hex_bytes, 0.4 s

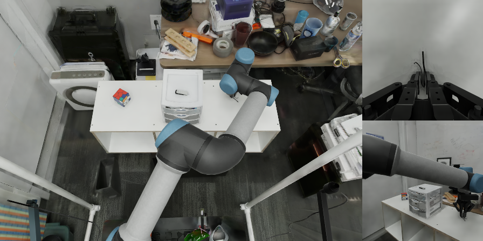R 253 1096 697, 0 100 0, -83 0 -56, 9. Camera 1116, -1 89 45, 100 1 0

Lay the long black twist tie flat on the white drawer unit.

80280E6EC800800800FF9
